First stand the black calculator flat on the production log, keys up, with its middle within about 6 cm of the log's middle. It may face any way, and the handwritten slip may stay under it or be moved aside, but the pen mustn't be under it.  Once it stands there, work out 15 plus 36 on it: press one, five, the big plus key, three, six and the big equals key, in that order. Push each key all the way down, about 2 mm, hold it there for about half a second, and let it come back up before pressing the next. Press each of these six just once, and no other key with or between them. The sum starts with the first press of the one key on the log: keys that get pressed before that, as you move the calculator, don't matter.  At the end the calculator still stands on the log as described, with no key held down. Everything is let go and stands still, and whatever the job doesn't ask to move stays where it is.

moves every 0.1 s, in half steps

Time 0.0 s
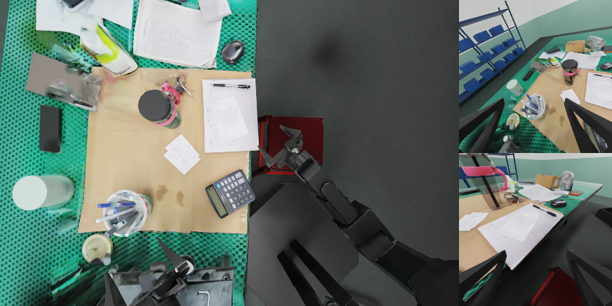C585 R534692281437534569574500567099e624693200 L456613211439531573579531553100e445624119

R487496482503490491486
R475494460504480484486
R454476429511464474463
R444466414516456466471
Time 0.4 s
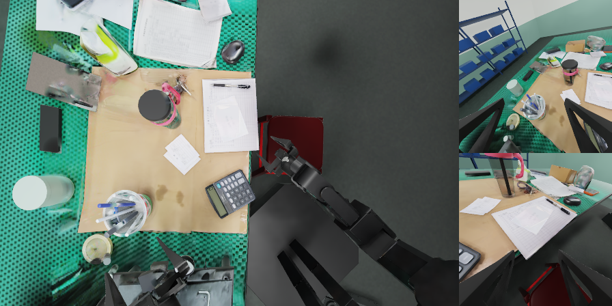C585 R529693271433545559560487579062e625692204 L456613211439531573579531553100e445624119

R434458407517450467460
R429456409516450468476
R432470409517450467476
R432482406517450467489
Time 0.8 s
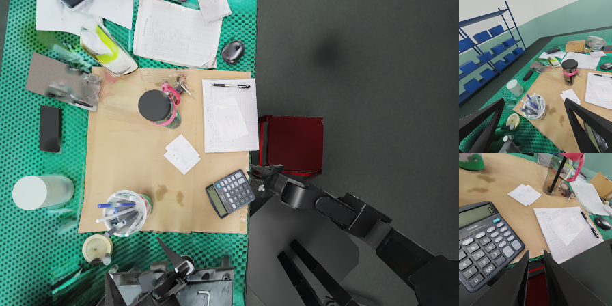C585 R515690251430560538523468592020e619691216 L456613211439531573579531553100e445624119

R433492404517450464485
R432492406514450464491
R437500418510458471488
R443512430506466476494
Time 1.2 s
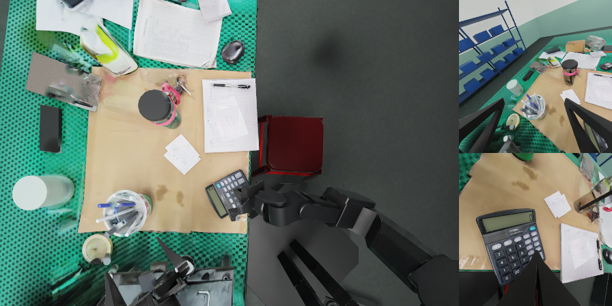C585 R504689235437574525484457589000e606688226 L456613211439531573579531553100e445624119

R469526451500480486500
R481524479497492497500
R497528494
R500530497
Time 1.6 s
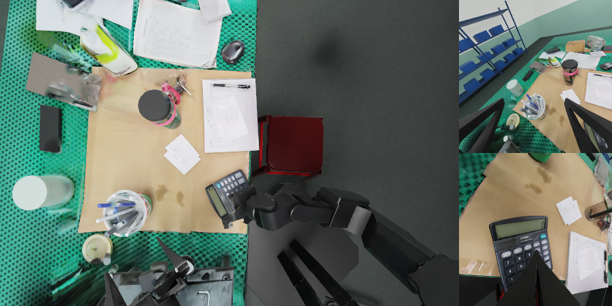C585 R501692232438576521478457588000e602688227 L456613211439531573579531553100e445624119

R503526494
R504526493
R505522491
R505520491
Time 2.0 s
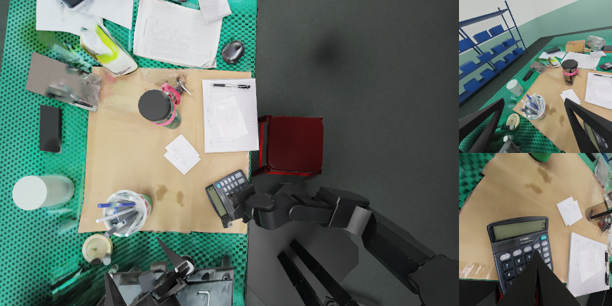C585 R500693232438575521478457588000e602688227 L456613211439531573579531553100e445624119

R505516491
R505516491
R505516491
R505516491
R505514494
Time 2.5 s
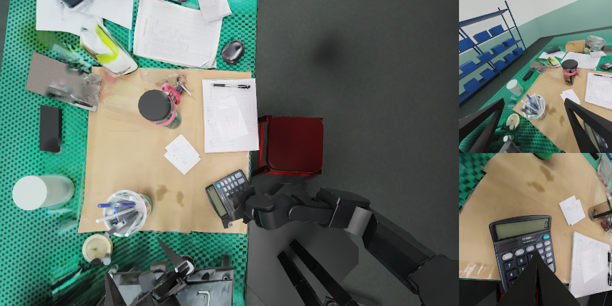C585 R501694231439576520477458588000e603688227 L456613211439531573579531553100e445624119

R503506497
hold
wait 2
R503516497
R506530497
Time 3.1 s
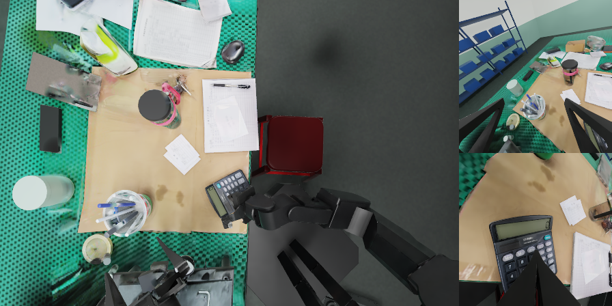C585 R500696230438576520477458588000e603688226 L456613211439531573579531553100e445624119

R507540496
R507538501
R506528505
R506520505
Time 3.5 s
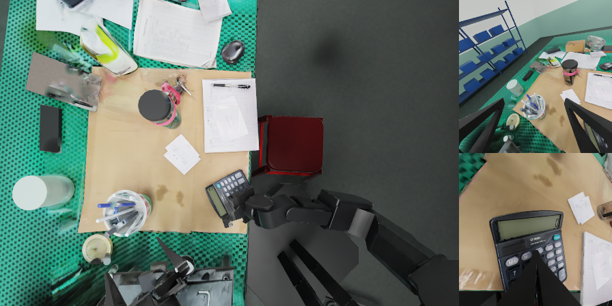C585 R501701230438576520477458588000e605689225 L456613211439531573579531553100e445624119

R516514504
R526514502
R540514502
R550514503
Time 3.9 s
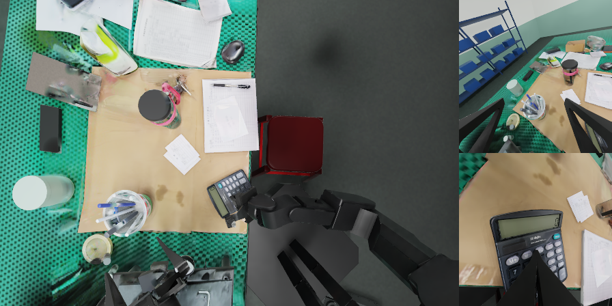C585 R503701230437575520478457588000e608689224 L456613211439531573579531553100e445624119

R554514501
R555514500
R550514500
R542514499
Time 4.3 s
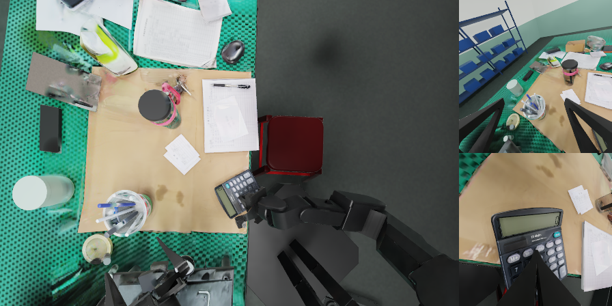C585 R510701229437575521478457587000e616688224 L456613211439531573579531553100e445624119

R527504501501498501500
R518494501502496507500
R517476505508492521500
R516458507512488534500
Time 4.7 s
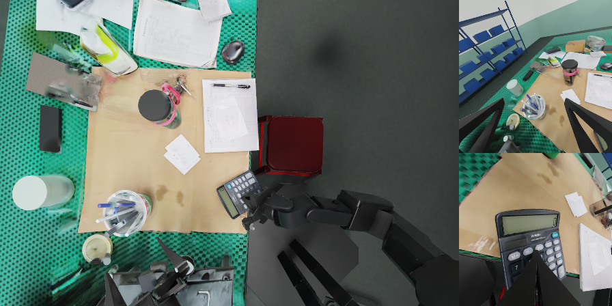C585 R513700229428567519478452585000e623687225 L456613211439531573579531553100e445624119

R534466513514482543514
R542474523517476552506
R565504531517474549505
R563512532516474550500
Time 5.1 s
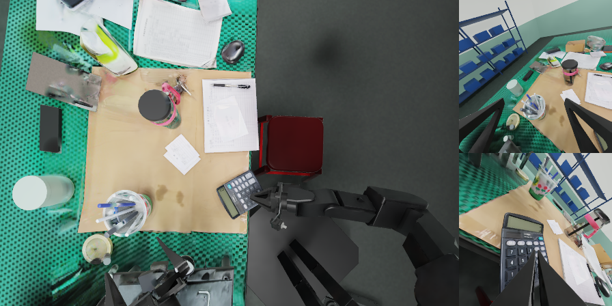C585 R520693231404527506486434574004e642680227 L456613211439531573579531553100e445624119

R563530538517476546500
R562532539517476546500
R552540538526480533508
R541544536538486524508
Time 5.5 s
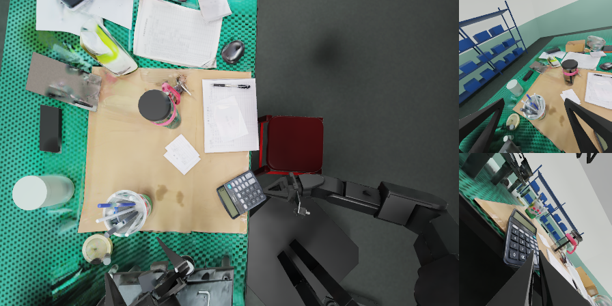C585 R531696234401493487498419558009e650675228 L456613211439531573579531553100e445624119

R523538525546488518514
R511540521557492510511
R503532517557492512515
R496522516557492515511
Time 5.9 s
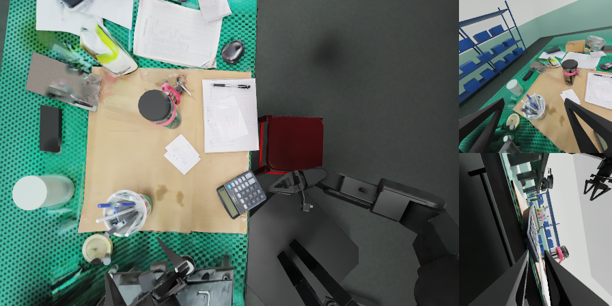C585 R536704236404492474503402518028e649675228 L456613211439531573579531553100e445624119

R489518514541496511510
R489512512524498509505
R489500509513498507500
R486494509
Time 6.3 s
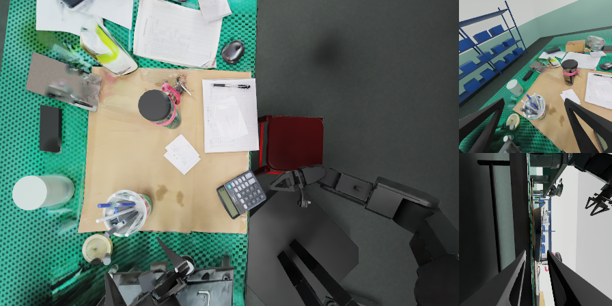C585 R537707237405493470507400502035e647677229 L456613211439531573579531553100e445624119

R485488508
R485486508
R485486508
R489490503
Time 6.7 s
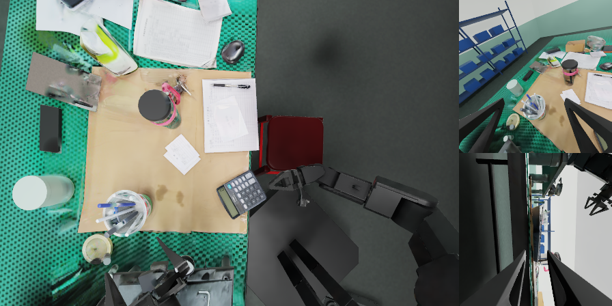C585 R535706237405492470508400502035e646677229 L456613211439531573579531553100e445624119

R494494500
R499498501
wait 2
R490498502500498500500
R482496505500494500500
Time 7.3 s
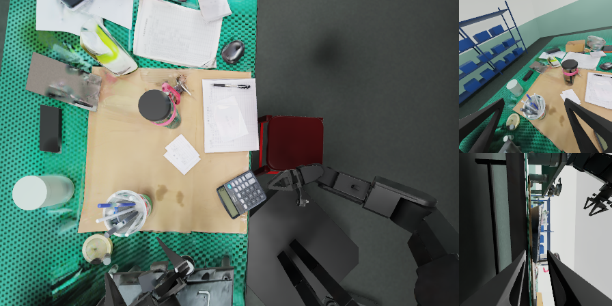C585 R534705237405492469508400502035e644677230 L456613211439531573579531553100e445624119

R468496502500492500500
R459498500500490500500
R460498490499492501500
R463500490
